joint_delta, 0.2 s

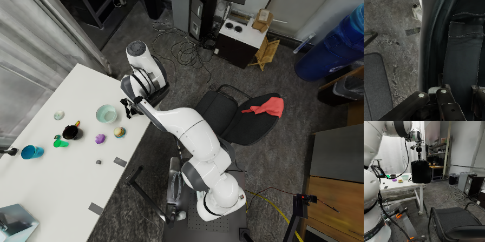R joints 25 28 17 -65 -7 102 77, 586 448 390, 10 11 -99, 59 80 15, 20. Camera 204 218 1089, 27 3 -96, 9 -100 0

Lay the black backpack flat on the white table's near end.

R439353513239567665457480
